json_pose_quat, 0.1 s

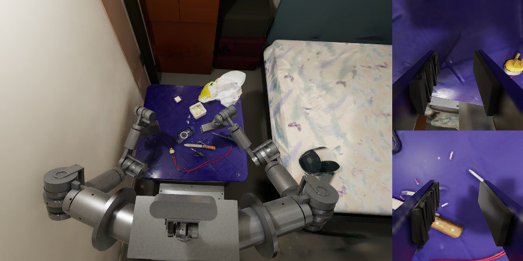R 534 -120 122, 20 7 -98, 34 -94 0, 34. L 437 293 103, -29 -11 -95, 35 -94 0, 30. Camera -28 -27 1398, 40 1 -92, 5 -100 1
{"right": {"position": [0.534, -0.120, 0.122], "rotation": [0.017, -0.979, -0.172, -0.103], "gripper": 0.034}, "left": {"position": [0.437, 0.293, 0.103], "rotation": [0.028, 0.972, 0.175, -0.157], "gripper": 0.030}}

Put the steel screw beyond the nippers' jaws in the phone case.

{"done": true}
